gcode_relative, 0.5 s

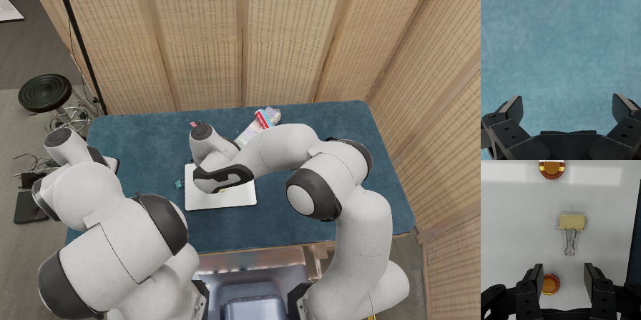R 435 172 77, 0 0 -100, -98 -18 0, 40. L 319 507 198, 0 0 -100, -100 1 0, 85. Camera -97 45 1128, 51 0 -86, 2 -100 1

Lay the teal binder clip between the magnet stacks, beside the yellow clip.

T1 G91 G1 X4.1 Y71.3 Z5.0 A0.0 B0.0 C7.8 S51.2
T2 G91 G1 X0.0 Y0.0 Z0.0 A0.0 B0.0 C0.0 S85.0
